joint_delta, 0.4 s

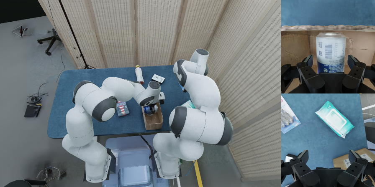R joints -9 -16 -11 -136 -1 119 41, 420 -398 291, -2 4 -100, -97 26 3, 85. L joints -28 17 -21 -131 12 147 -19, 351 -155 96, 1 0 -100, -99 -12 -1, 74. Camera -197 -32 1198, 53 -4 -85, -4 -100 1

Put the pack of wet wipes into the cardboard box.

R498645406550597485138500 L525360473520403350573500
